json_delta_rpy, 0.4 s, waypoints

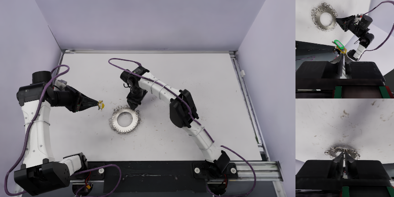R 317 81 51, 4 6 -100, -48 -87 -8, 2. L 212 221 286, 41 -59 -69, 65 -34 68, 3. Camera -172 9 946, 52 0 -86, -1 -100 0

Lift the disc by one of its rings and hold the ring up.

{"right": {"position": {"x": -14.6, "y": 3.6, "z": 36.9}, "rotation": {"roll": -1.0, "pitch": 1.0, "yaw": 0.0}, "grip": 0.00}, "left": {"position": {"x": -0.4, "y": -0.5, "z": -0.5}, "rotation": {"roll": -0.1, "pitch": -0.1, "yaw": 0.2}, "grip": 0.00}}
